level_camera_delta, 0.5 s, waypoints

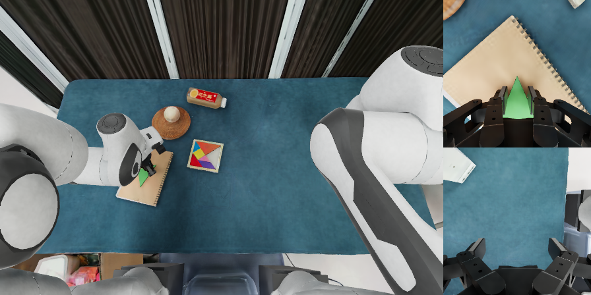R 257 559 213, 0 100 -3, -6 -3 -100, 85. L -270 836 294, 0 100 0, 60 0 -80, 27. Camera 867, -1 91 41, 100 1 0

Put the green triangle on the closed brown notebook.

R486517517504506508460 L500500500500500500522
